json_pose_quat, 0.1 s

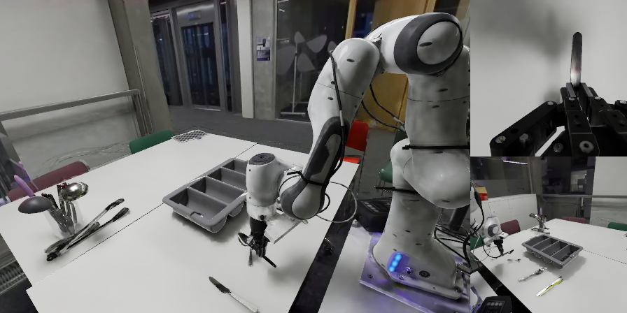R 361 246 86, 1 1 -100, 20 98 1, 10. Camera 74 717 689, 56 -71 -42, -80 -60 -6
{"arm": {"position": [0.361, 0.246, 0.086], "rotation": [0.005, 0.101, 0.995, 0.004], "gripper": 0.010}}

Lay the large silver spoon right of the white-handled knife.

{"arm": {"position": [0.372, 0.291, 0.061], "rotation": [-0.002, 0.013, 1.000, -0.001], "gripper": 0.000}}
